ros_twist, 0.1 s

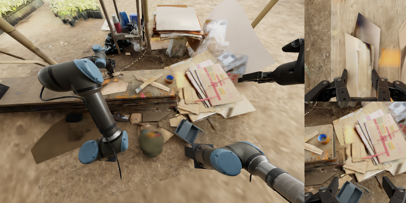R 365 -432 428, 47 0 -88, 0 -100 -1, 88. L 741 516 20, -1 0 -100, -99 -17 1, 51. Camera 76 5 770, 42 5 -91, 6 -100 -2

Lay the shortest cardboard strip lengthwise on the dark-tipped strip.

right_twist: {linear: {x: 0.000, y: 0.000, z: 0.000}, angular: {x: 0.00, y: 0.00, z: 0.00}}
right_gripper: {position: 0.088}
left_twist: {linear: {x: 0.000, y: 0.000, z: -0.004}, angular: {x: 0.00, y: 0.00, z: 0.00}}
left_gripper: {position: 0.011}
